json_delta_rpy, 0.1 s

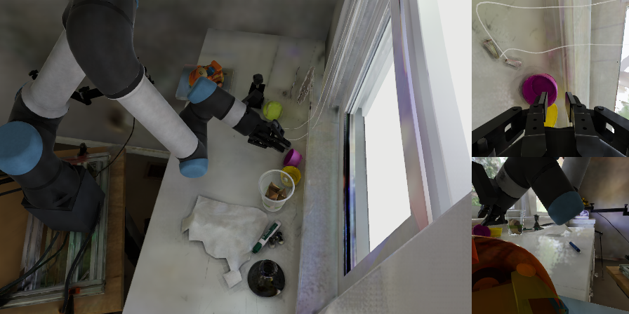R 655 148 81, 83 -21 -52, 51 -13 85, 24. Camera 567 -425 933, -4 52 -85, 100 8 0

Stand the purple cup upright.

{"arm": {"position": {"x": 5.6, "y": -1.6, "z": -3.4}, "rotation": {"roll": -0.1, "pitch": -0.1, "yaw": 0.1}, "grip": 0.23}}
